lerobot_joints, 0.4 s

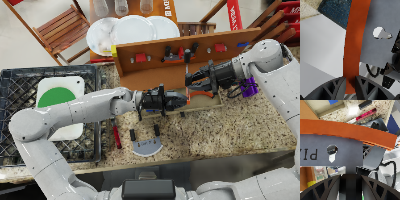R joints 60 -45 -71 -84 -81 -12 -80, 405 -151 335, -10 82 -56, -95 9 29, 24. L joints -6 -51 25 -107 156 37 -14, 351 -143 290, -4 -99 15, 57 11 82, 18. Camera 137 4 974, 30 -1 -95, 0 -100 1
{"right_j1.pos": 60.2, "right_j2.pos": -45.2, "right_j3.pos": -71.1, "right_j4.pos": -84.2, "right_j5.pos": -80.9, "right_j6.pos": -12.4, "right_j7.pos": -80.5, "right_grip.pos": 27, "left_j1.pos": -5.9, "left_j2.pos": -51.3, "left_j3.pos": 24.6, "left_j4.pos": -106.7, "left_j5.pos": 155.5, "left_j6.pos": 37.1, "left_j7.pos": -13.8, "left_grip.pos": 20}

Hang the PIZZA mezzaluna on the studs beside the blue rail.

{"right_j1.pos": 60.2, "right_j2.pos": -45.2, "right_j3.pos": -71.1, "right_j4.pos": -84.2, "right_j5.pos": -80.9, "right_j6.pos": -12.4, "right_j7.pos": -80.5, "right_grip.pos": 0, "left_j1.pos": -4.2, "left_j2.pos": -53.1, "left_j3.pos": 24.1, "left_j4.pos": -103.1, "left_j5.pos": 158.9, "left_j6.pos": 38.1, "left_j7.pos": -15.4, "left_grip.pos": 36}
